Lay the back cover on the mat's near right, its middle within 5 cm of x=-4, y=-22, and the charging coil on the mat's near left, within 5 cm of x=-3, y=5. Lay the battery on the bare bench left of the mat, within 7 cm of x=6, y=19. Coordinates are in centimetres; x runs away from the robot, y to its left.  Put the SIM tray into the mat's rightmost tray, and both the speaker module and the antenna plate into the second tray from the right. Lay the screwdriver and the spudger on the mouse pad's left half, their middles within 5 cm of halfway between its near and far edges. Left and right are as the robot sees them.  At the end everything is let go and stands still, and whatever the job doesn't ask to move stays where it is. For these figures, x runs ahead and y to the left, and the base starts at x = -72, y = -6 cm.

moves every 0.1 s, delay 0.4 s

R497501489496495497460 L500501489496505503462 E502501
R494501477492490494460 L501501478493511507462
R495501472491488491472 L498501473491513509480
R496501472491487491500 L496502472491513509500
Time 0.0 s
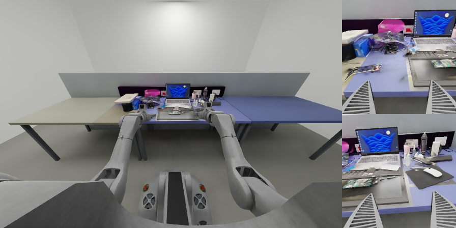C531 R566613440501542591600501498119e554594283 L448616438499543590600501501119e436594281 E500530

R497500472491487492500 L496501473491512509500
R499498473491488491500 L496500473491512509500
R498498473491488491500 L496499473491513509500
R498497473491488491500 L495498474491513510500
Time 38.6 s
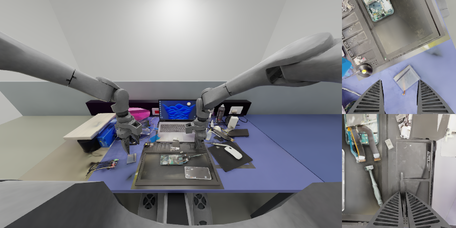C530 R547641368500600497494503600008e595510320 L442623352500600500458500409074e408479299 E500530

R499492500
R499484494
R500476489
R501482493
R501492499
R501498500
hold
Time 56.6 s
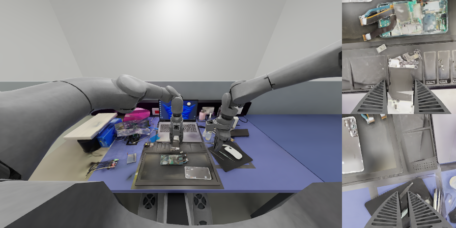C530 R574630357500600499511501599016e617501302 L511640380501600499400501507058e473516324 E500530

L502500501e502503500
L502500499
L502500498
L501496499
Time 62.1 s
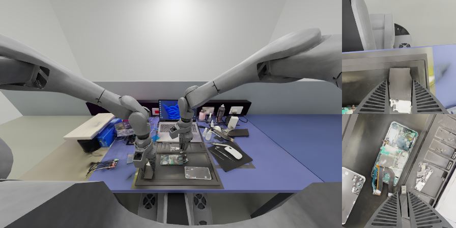C530 R521634360500600502456498590016e586509323 L470639325501600491400501507048e415493313 E500530

L498503500500500500507
L498502500
L498502499
L499502499
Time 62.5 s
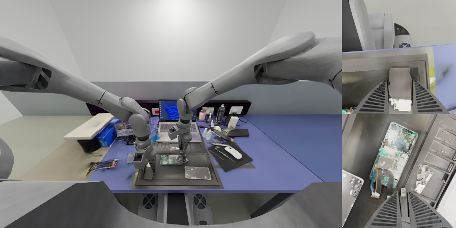C530 R520635360500600502456498590016e585510324 L470640325501600491400502506052e415494313 E500530

hold
hold
hold
hold
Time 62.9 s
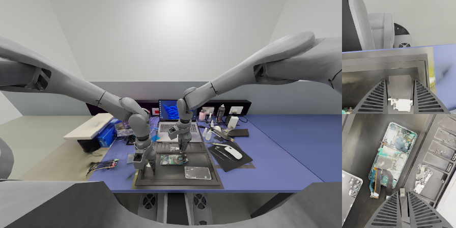C530 R520635360500600502456498590016e584510324 L469641325501600491400502507056e415494313 E500530

R500504500 L500488500
R500509501 L500475501500499500500
R501511500 L498465503502498500500
R501510500 L496461507503497500500
R502508500 L496464507503497500500
R502506500 L489472514503497500500
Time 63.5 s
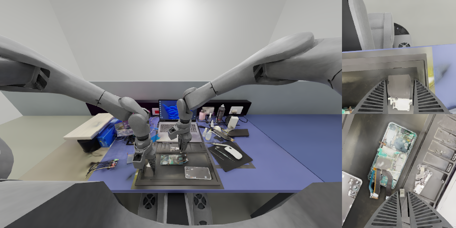C530 R520636360499600503456497590016e584510324 L469639325501600491400501506056e414492312 E500530

R501505500 L482477519503496500500
R501504501 L482481520503496500500
R501503501 L484489519503497500500
R501502500 L484495517
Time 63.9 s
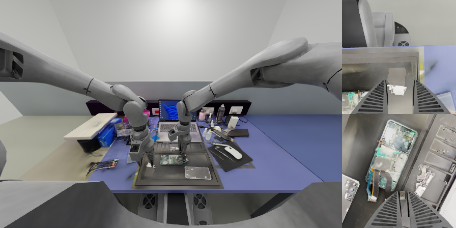C530 R520639360499600502457498590016e584512324 L467626328500600495400501502056e410485305 E500530

R501502500 L486498515501498500500
R502502500 L493498508
L499498502
hold
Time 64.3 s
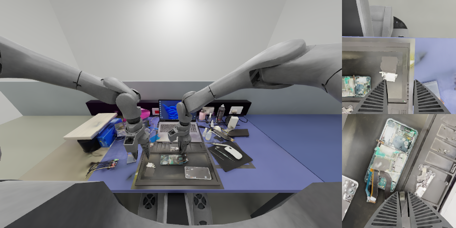C530 R520640360499600502457498590016e584513324 L460621335500600498400500497056e406483300 E500530

hold
hold
hold
R500500500500500500493
